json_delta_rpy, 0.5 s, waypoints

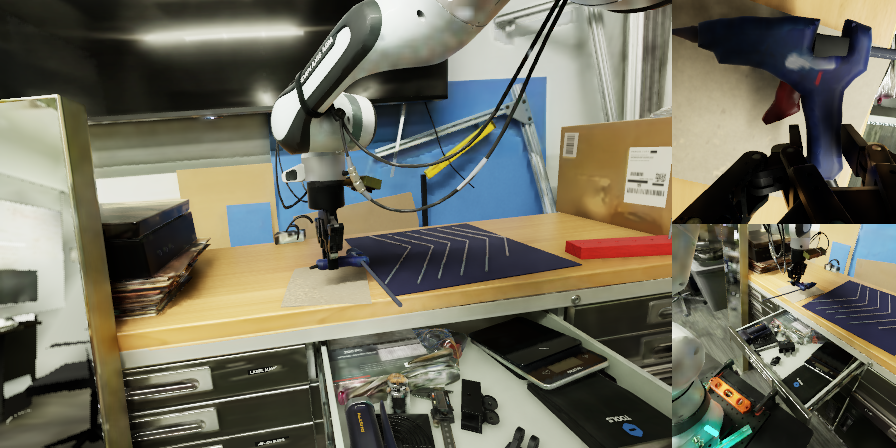R 693 167 65, -7 3 -100, -100 4 7, 31. Camera 73 357 298, 92 -31 -23, -33 -94 -7

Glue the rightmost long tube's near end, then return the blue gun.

{"arm": {"position": {"x": 20.2, "y": 33.1, "z": -42.0}, "rotation": {"roll": -1.9, "pitch": -3.2, "yaw": -0.9}, "grip": 0.00}}
